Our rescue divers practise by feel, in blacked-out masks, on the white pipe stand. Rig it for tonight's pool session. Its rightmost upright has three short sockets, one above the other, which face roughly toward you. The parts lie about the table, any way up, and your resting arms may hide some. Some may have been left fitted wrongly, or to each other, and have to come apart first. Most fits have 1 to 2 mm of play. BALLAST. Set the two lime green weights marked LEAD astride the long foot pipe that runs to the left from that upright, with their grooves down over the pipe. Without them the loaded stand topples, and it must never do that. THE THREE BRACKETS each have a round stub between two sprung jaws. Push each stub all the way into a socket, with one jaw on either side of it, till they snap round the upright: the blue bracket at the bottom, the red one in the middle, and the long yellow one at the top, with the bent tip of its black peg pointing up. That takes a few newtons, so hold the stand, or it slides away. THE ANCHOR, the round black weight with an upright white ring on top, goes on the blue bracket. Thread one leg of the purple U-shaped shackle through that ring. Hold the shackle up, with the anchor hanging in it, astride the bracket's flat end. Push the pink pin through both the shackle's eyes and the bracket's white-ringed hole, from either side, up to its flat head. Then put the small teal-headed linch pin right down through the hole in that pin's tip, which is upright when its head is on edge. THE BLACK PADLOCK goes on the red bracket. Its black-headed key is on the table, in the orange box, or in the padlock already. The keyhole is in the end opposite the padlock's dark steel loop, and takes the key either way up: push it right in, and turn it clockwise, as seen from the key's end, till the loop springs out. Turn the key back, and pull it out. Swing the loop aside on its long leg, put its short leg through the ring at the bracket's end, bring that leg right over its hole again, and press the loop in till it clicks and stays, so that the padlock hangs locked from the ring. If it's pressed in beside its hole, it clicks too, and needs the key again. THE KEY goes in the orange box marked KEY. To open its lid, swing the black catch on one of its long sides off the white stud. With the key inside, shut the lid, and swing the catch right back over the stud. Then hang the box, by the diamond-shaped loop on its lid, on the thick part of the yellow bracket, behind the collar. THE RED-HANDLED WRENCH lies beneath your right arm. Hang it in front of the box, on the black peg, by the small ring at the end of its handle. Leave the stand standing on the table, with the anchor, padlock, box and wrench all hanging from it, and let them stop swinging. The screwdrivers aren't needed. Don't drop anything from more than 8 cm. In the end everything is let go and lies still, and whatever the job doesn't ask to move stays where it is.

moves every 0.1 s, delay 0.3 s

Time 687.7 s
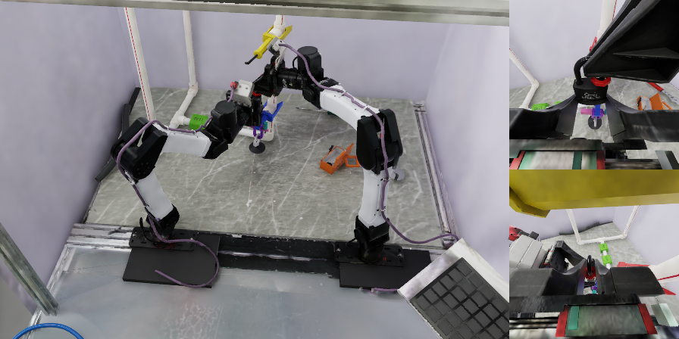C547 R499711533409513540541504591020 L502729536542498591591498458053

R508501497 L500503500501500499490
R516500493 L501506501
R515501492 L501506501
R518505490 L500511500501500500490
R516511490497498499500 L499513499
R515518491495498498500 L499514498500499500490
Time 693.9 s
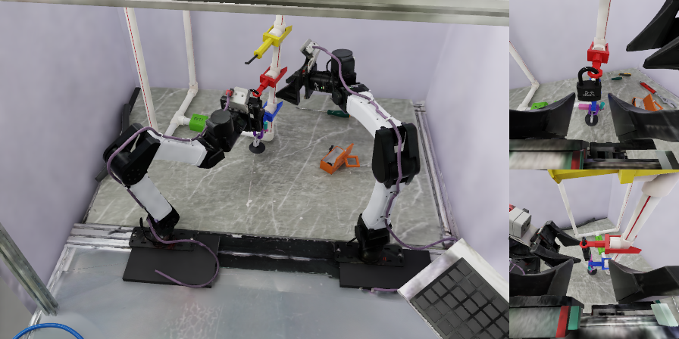C547 R525709527411512544544502590086 L499726526541491591591496459069

R536538482498498494500 L477533489486497509500
R524525483499497496500 L484536493487498509500
R523524482500497497500 L483536494486498509500
R524527480500497498500 L481534495486498508500
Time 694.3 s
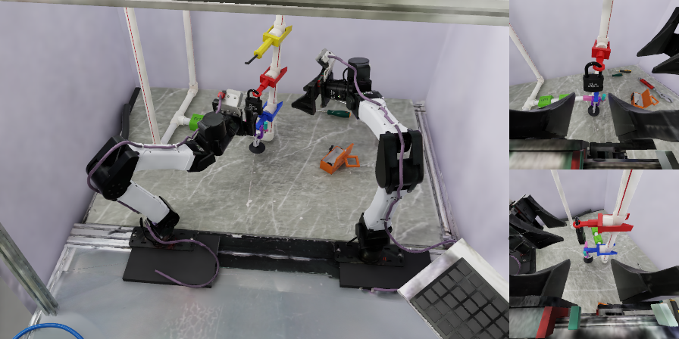C547 R537718526413518546547502588087 L494724520541496591591496459069

R531533479499497498500 L478530493486498508500
R524526482499497499500 L483524495489498506500
R522526482499497500500 L485522494488499505500
R520528480500497500500 L484521494487499506500
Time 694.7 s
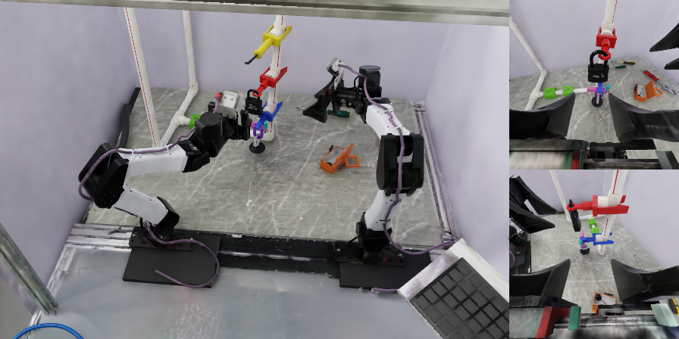C547 R546725524414520548549501587087 L489728518539505592592498461069

R526534479499498501500 L481518493487499505500
R521525482 L485513494490499504500
R519524483501498502500 L485514493489499504500
R518526481502498503500 L484517492487500505500
